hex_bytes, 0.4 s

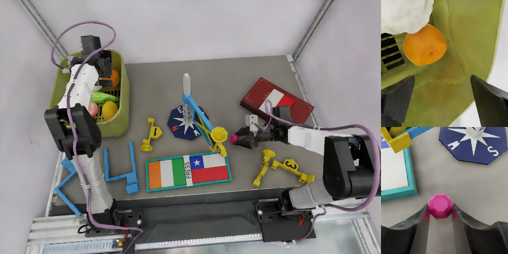R 179 757 326, -91 39 12, 10 -6 99, 34. L -365 670 619, -36 73 59, 4 -62 79, 88. Camera 816, -1 89 45, 100 1 0

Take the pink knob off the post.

8028068047FA7FA806FFF800800800800800800001
